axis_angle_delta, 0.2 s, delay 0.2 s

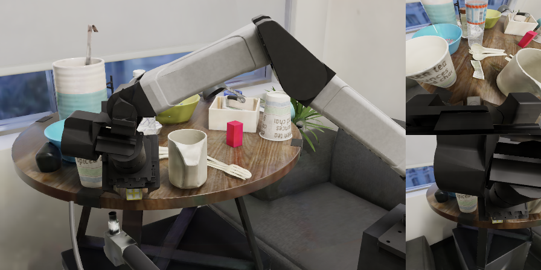R 426 295 14, 65 -47 -60, -59 -81 0, 52. Camera -195 672 405, 70 -62 -36, -67 -74 0

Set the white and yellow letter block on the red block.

position: 0.0 0.2 0.4; rotation: 1.00 -0.04 -0.01 0.7; gripper: 0.0
